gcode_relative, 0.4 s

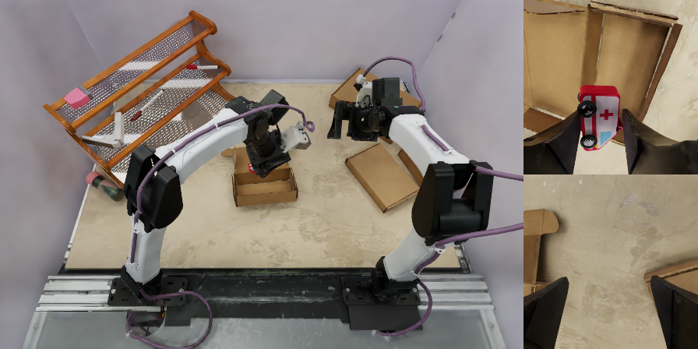R 427 -239 129, 57 29 -77, 11 -95 -28, 87. L 319 3 120, 8 -31 -95, -96 -28 1, 42. Camera -114 13 861, 48 -1 -88, 0 -100 1

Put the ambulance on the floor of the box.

T1 G91 G1 X0.0 Y0.0 Z0.0 A0.0 B0.0 C0.0 S86.6
T2 G91 G1 X-3.6 Y-15.7 Z-8.5 A0.1 B0.0 C-3.3 S19.9
